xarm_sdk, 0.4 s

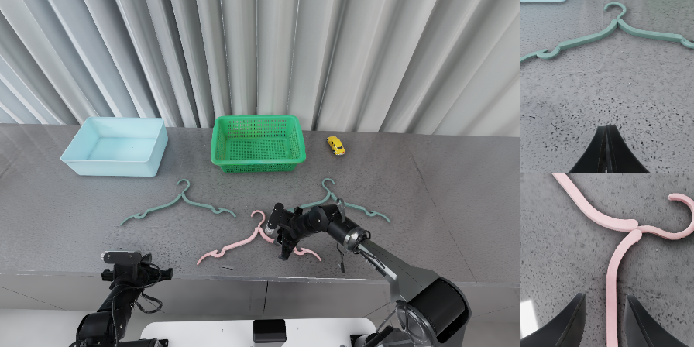R 286 -61 59, 18 42 -89, 93 -36 2, 29. L 207 300 109, 82 1 -58, 1 -100 -1, 0. Camera -47 16 788, 63 -3 -78, -2 -100 2
right.set_servo_cartesian([285.8, -60.9, 58.5, 179.0, -27.0, 69.1])
right.set_gripper_position(252)
left.set_servo_cartesian([206.6, 300.4, 108.9, -179.3, -54.7, -0.1])
left.set_gripper_position(0)

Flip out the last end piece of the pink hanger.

right.set_servo_cartesian([252.4, -173.7, 94.6, 170.7, -34.1, 39.1])
right.set_gripper_position(259)
left.set_servo_cartesian([206.6, 300.5, 108.9, -179.2, -54.7, -0.1])
